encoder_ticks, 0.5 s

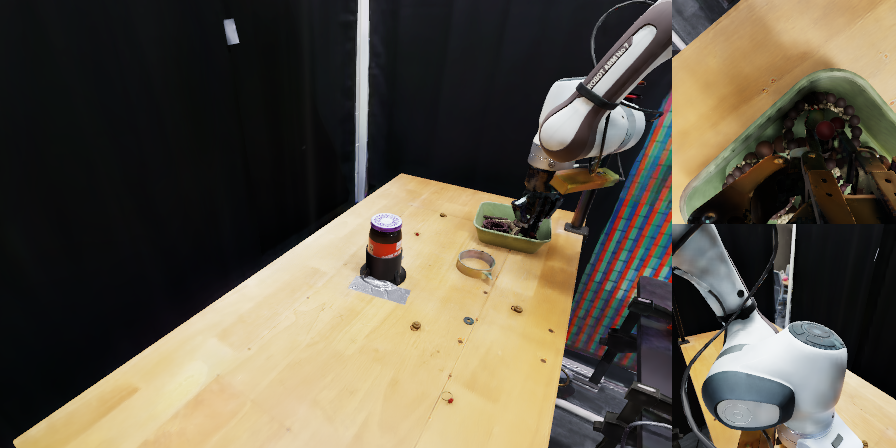R joints -14 17 -9 -139 10 157 2, 446 -201 49, 0 0 -100, 56 83 0, 18. Camera 357 658 484, 55 -67 -50, -78 -63 -1
1893,2247,1944,468,2161,3833,2066,18

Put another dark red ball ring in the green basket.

1900,2212,1935,460,2145,3802,2079,28
